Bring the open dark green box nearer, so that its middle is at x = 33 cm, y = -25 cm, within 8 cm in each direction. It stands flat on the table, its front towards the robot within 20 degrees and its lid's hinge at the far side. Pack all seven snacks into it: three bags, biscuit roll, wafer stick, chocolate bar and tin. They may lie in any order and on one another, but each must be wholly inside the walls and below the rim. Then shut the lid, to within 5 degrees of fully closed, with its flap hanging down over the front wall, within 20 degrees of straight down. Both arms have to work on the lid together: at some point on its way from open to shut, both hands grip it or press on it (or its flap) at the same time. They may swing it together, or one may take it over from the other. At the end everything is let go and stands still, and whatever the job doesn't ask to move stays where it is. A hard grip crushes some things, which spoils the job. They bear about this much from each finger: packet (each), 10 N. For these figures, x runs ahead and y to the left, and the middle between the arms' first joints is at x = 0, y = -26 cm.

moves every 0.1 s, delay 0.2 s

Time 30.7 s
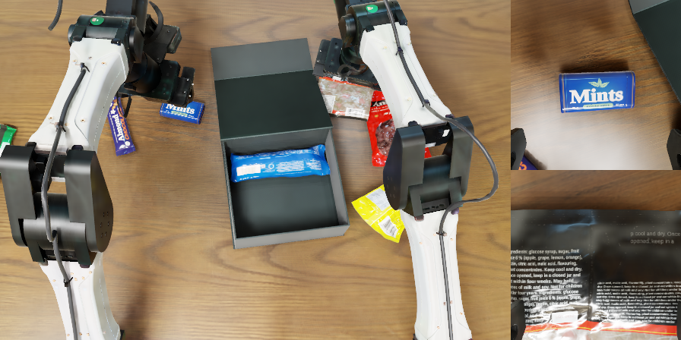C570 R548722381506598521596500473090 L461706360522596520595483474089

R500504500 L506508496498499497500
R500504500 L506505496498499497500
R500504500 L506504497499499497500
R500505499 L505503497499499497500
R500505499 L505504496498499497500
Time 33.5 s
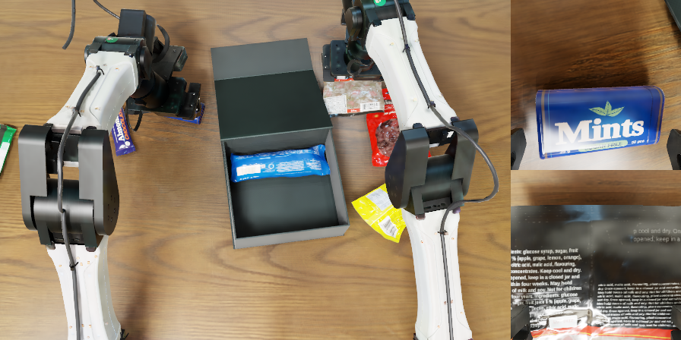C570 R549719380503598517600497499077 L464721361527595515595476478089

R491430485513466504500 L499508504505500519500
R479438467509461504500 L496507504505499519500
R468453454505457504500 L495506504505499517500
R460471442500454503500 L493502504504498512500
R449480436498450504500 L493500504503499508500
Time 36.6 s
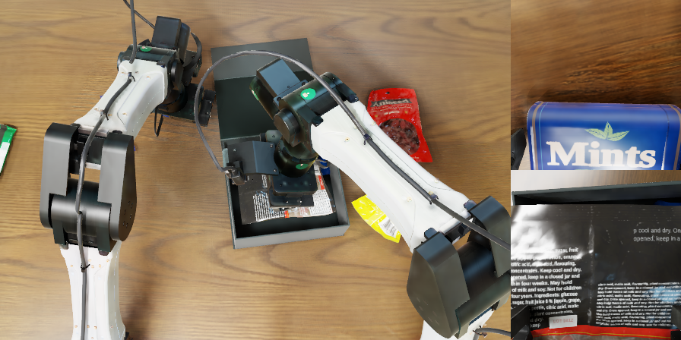C570 R506699315478597487489510599077 L465725362505598521597500477089

R495540495498501498500 L502497501
R496541495496502497500 L501498501
R498538497495502497500 L501498501
R500536497495502496500 L500498501
R501531498496502497500 L499498501
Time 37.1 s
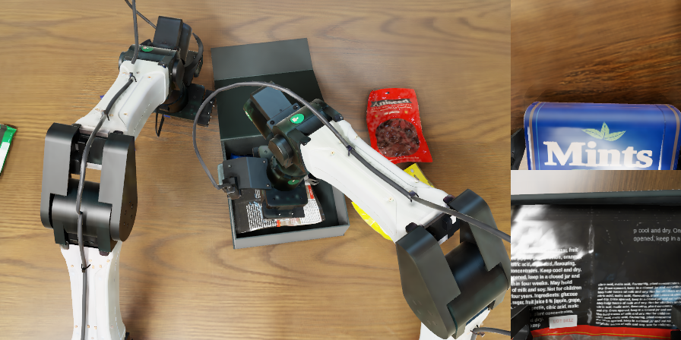C570 R503710314476597490487507599077 L465725362505598521597500477089

R500528499496502497500 L498498501
R501523498496502497500 L498498501
R502519498496502497500 L499498501
R502516497496502497500 L499498501
R502515497496502497500 L499498501
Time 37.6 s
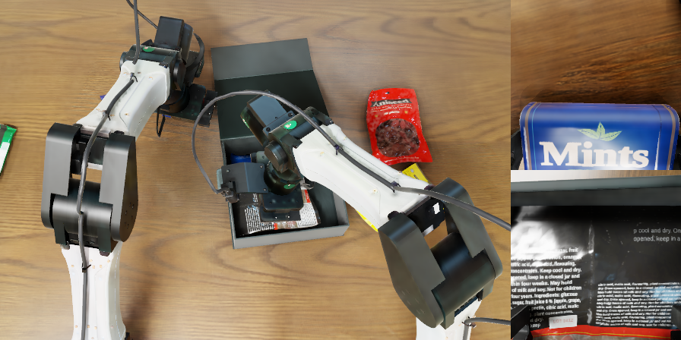C570 R502717314477597489487508599077 L466725362505598521597500477089

R502515497496502497500 L499498501
R502515497496502497500 L499498501
R501512498497502498500
R501506499
hold
hold
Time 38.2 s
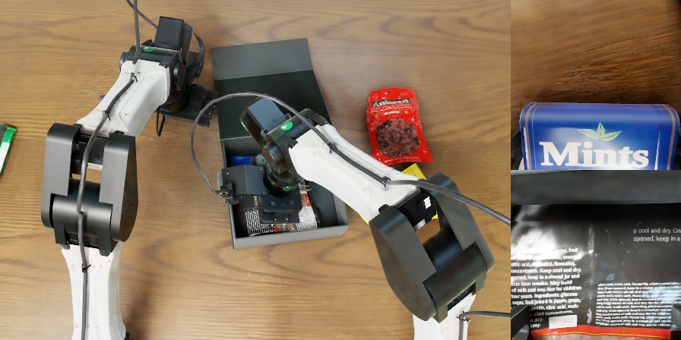C570 R503721314479597487488511599077 L466725362505598521597500477089

hold
hold
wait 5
R500500500500500500508 L500499500500500500489
R500500500500500500508 L500499500500500499489
L500499501500500499494
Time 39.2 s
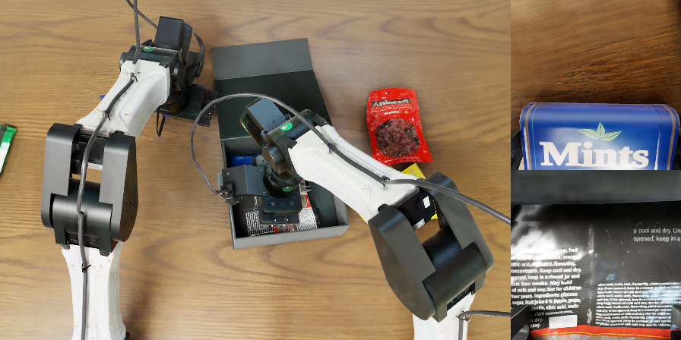C570 R503721314479597486489512599079 L466725362505598521597500477087

L500499501
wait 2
R499491504
R497482507
R497466510
R497454513
R501448512503500502500
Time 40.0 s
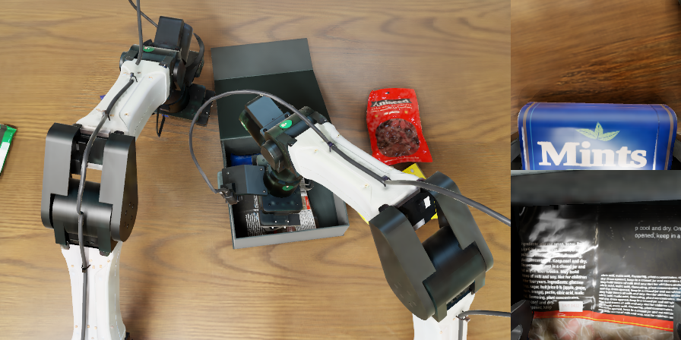C570 R503719313480597485489514599085 L466725362505598521597500477080

R503444513504499503500
R508452512505507503500
R512461513506515503500
R525470508504530501500 L497488500
R536478504501541499500 L493477500
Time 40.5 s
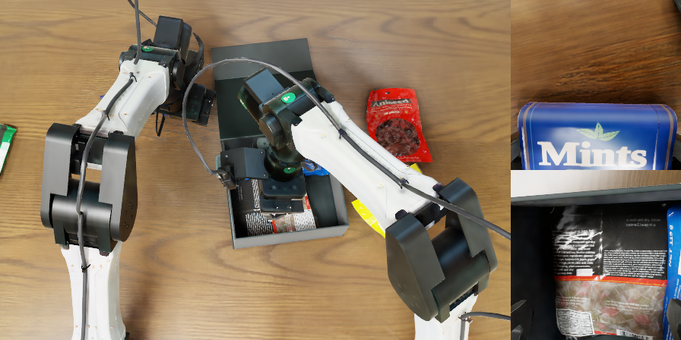C570 R504706315481597483492516598085 L466724362506598521597499477080

R545483502499550498500 L493459502
R547486502498555497500 L493444506503501500500
R549487502498558496500 L499441505504501500500
R550487502498559496500 L503445503505502500500
R550488502498559495500 L518464491502510500500
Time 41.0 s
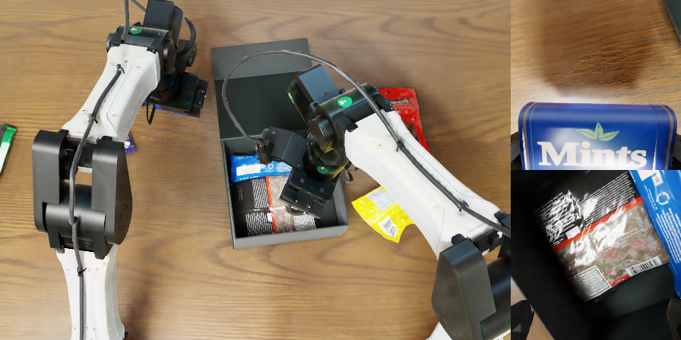C570 R519701316477597492543518588085 L464712361505598518597499477080

R551488502498559495500 L532480481501518499500
R551489502498559497500 L550491468499528499500
R551490503499559498500 L566497455497535499500
R551490502499559500500 L572502448496538499500
R551490501498559501500 L571504446495539499500
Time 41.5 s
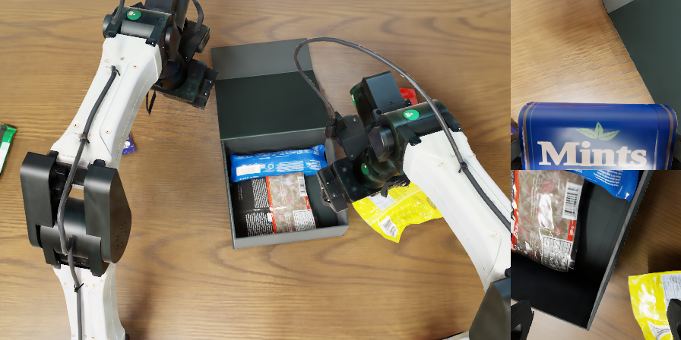C570 R540700316479598501592519535085 L472697357510597521592499462080

R551490500498559501500 L569504445495539499500
R551490500498558501500 L568504445496539499500
R549491500499556501505 L567504444496539499500
R547492499499555501505 L566503444496538499500
R539495498499548500500 L562503448496536499500
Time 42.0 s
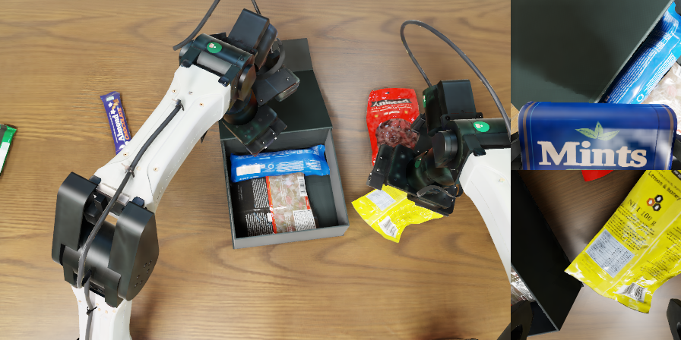C570 R560699316481598510590521462086 L502695338520597511562496422080

R532498499499542499500 L560501455497534498500
R525505499500530498500 L550510465497529499500
R523511498500522498500 L540524471496524501500
R518514497500513497500 L523534480495515503500
R514514498501508497500 L513536487495509503500
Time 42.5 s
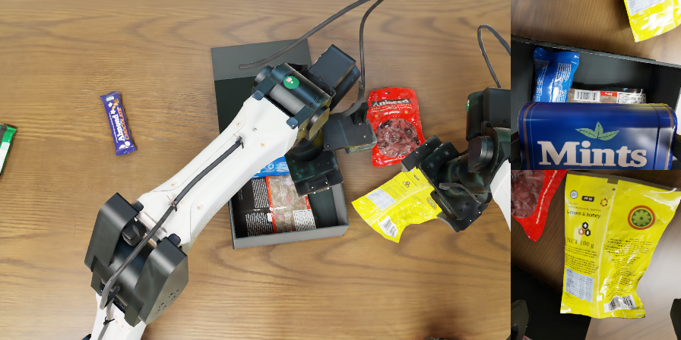C570 R572701315485598515560521423089 L524690321526597502526495403080

R510508498501504497500 L507530493496505502500
R509503497500503497500 L502528491495503504500
R509499499500502496500 L501527490494503504500
R509499500500502496500 L501526490494502504500
R509499500500502496500 L501526490495502504500
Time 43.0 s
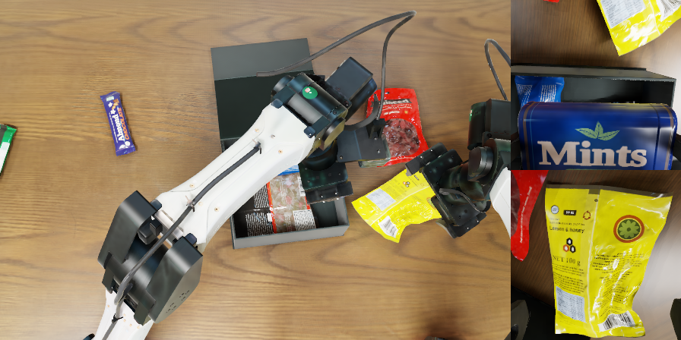C570 R575706314486598516552521417089 L529694318527596499515495401080

R509499500500502496500 L501526490495502504500
R508499500500502497500 L501522491495502504500
R505498500 L502513494497502502500
R503498500 L501505497
R501498501
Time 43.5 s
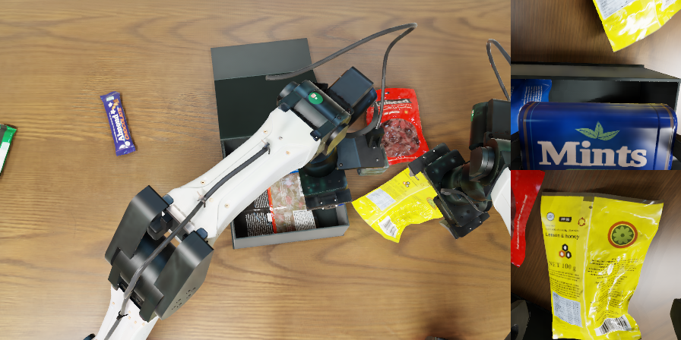C570 R576706314489598516552520417089 L529700316523597494513491401080

R500498501
R500498501 L501498500
R500498501 L500498500
R500498501 L500498501
R500498501 L500498501
R499498501 L500498501
R499498501 L500498501
R499498501
R499498501
R499498501
R500498501
R500498501 L500498501
R500498501
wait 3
L501510501
L502521502
L501534499
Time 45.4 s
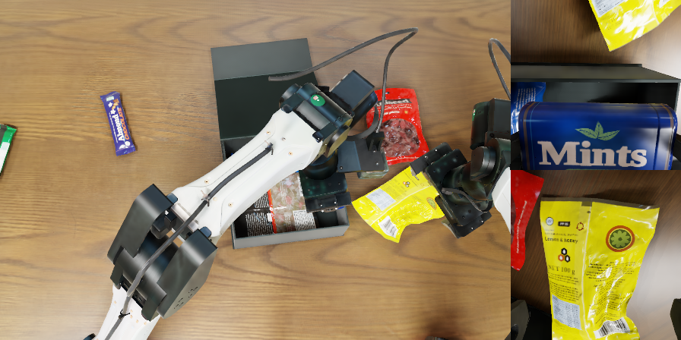C570 R577706314490598516551519416089 L530701316524597494512491401080

L500542497498499503500
L500544496497499503500
L501547495497499504500
L500541494496500504500
L499535493497500504500
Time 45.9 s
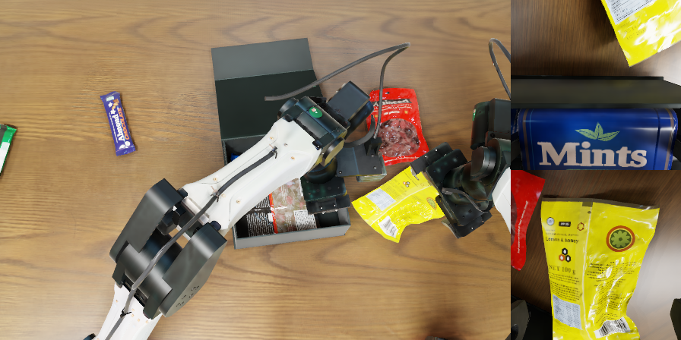C570 R577706314490598517551519416089 L532711318526596497512494401080

L499529493497499503500
L498527493497499503500
L498522493497499503500
L498519493497499503500
L497516493497499503500
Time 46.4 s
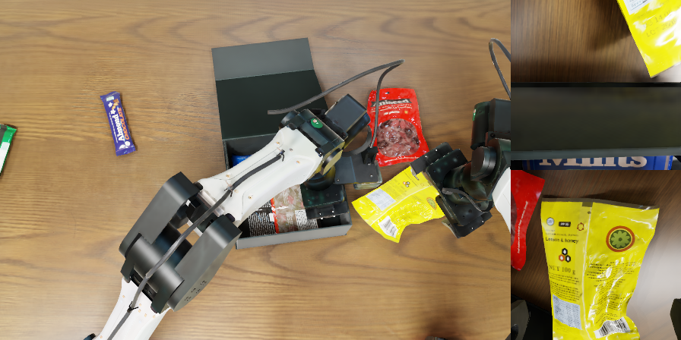C570 R577706314490598517551519416089 L532719318526597497512493401080

L497514494497499503500
L498514494497499503500
L498514494497499503500
L498512495497499503500
L497509496498500502500
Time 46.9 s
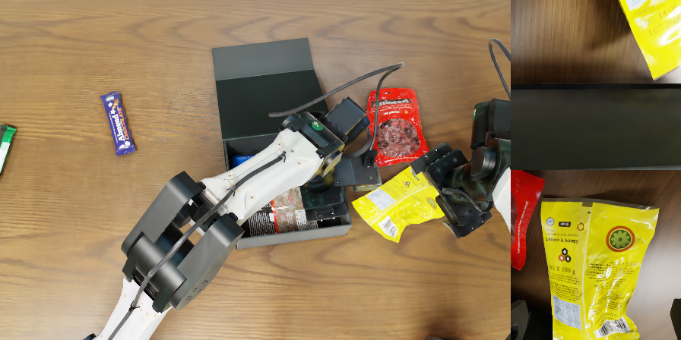C570 R577706314490598517551519416089 L532721317525597496512493401080

L497505497
L497503498
L497502499
L497502499
L497502499
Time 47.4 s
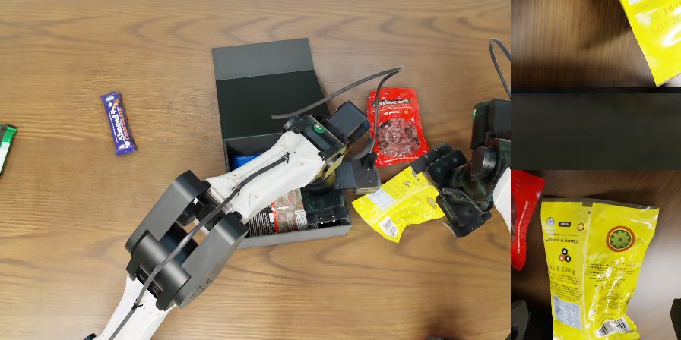C570 R577706314490598517551519416089 L532723317524597495513491401080

L497502499
L498502499
L498501499
L498501500
L498502500
L499501500500500501507
L498501500500500501507
L499501501500499501505
L498502502
L498502502
L498502502
L500493504
L501484506
L502466508
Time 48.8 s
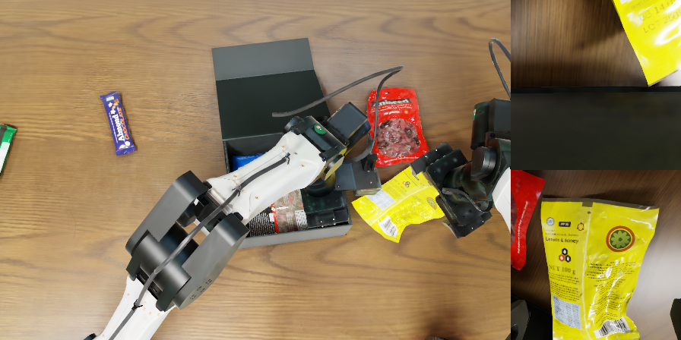C570 R577706314490598517551519416089 L532723316524597494512491401086

L505450512503500498500
L508432515505500495500
L509421517506500493500
L506423519508498492500
L502429520508497491500
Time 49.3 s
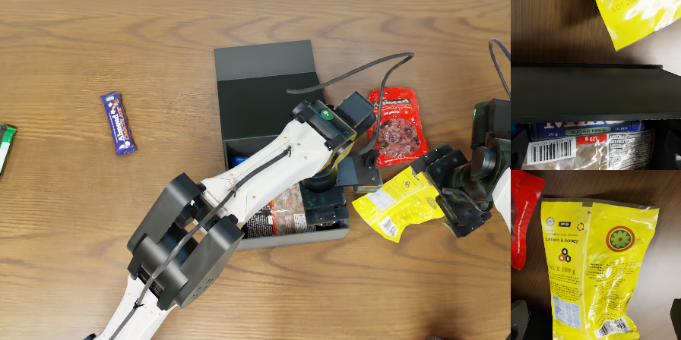C570 R577706314490598517551519416089 L529713314516598487513485402086

R494510499502500501500 L480447525507486494500
R488519498503501501500 L463458533507476495500
R483529492 L442468538505465498494
R479535485498501503500 L429475539504458500494
R481533486497502502500 L425480540504455502494
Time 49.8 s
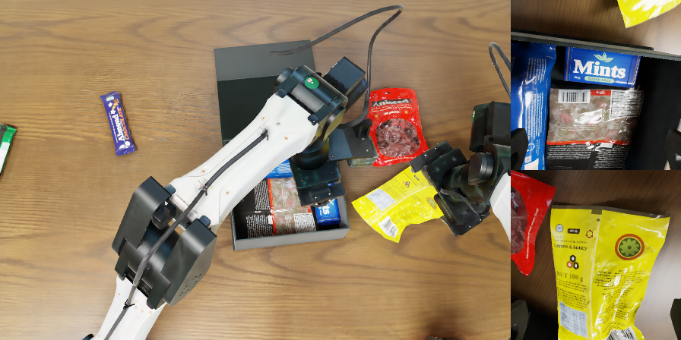C570 R576707316491597522551523417089 L522699319517598489526485405085

R482529488496502502500 L424481540504454503500
R484521497496502501500 L424482540505454504495
R487517503495502501500 L423482540505453504500
R491517501492502499500 L421482540505453505494
R495514502492501498500 L421482539505453506500
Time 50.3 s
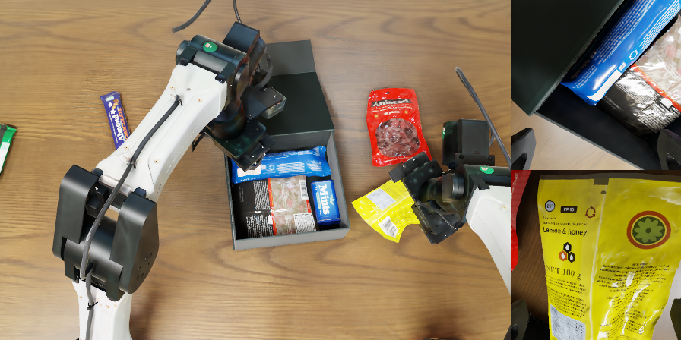C570 R570715315489597523551525418089 L491700332514599494575485435076

R498515502488501494500 L420483539504454507495
R500520498483501490500 L420485542504454507500
R501522497483501489500 L421491542503455507495
R503519497486502490500 L422494540502455508500
R504513498492502492500 L435499534503462508500
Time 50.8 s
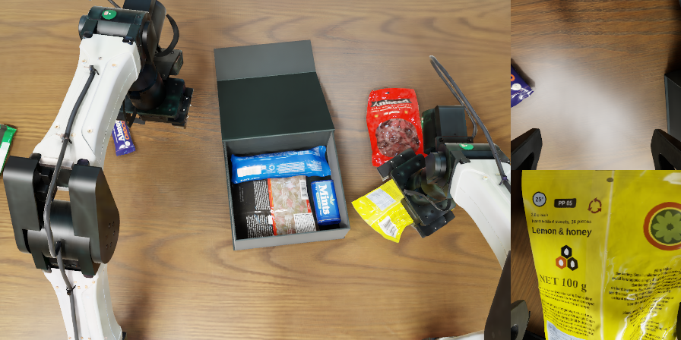C570 R568720316493599509552512415089 L459699345509600498599491489068

R503511498495501495500 L446504530504467507500
R502510497496501496500 L465516521504479506500
R501510496496501497500 L477526516505487505500
R501510495496500497500 L486524510504493504500
R500510495496500498500 L489519503501496503500
